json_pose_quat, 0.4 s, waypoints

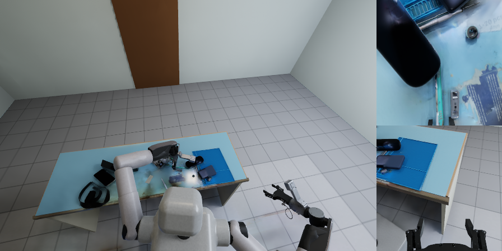R 257 -529 162, 69 42 -59, 50 -87 -3, 70. L 452 92 17, 0 -1 -100, -99 11 0, 27. Camera -94 2 1147, 65 0 -76, 3 -100 3
{"right": {"position": [0.257, -0.529, 0.162], "rotation": [0.129, -0.863, -0.223, -0.434], "gripper": 0.070}, "left": {"position": [0.452, 0.092, 0.017], "rotation": [0.003, 0.669, -0.743, 0.001], "gripper": 0.027}}

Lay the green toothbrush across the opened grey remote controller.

{"left": {"position": [0.453, 0.092, 0.013], "rotation": [0.004, 0.666, -0.746, 0.000], "gripper": 0.000}}
